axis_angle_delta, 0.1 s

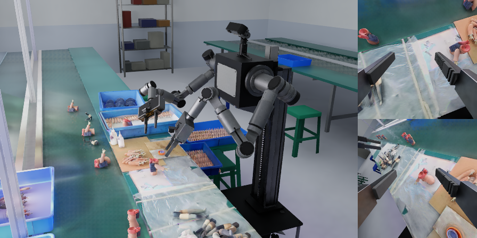R 508 -14 203, 27 80 -53, 60 -57 -56, 63. L 515 292 214, 51 -18 -84, -33 -95 0, 63. Camera 943 1614 869, -32 -88 -34, -94 34 0

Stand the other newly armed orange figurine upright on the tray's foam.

right position: 0.0 0.0 0.0; gripper: 6.3
left position: 0.1 1.9 1.2; rotation: -0.13 0.00 0.99 3.9; gripper: 6.1
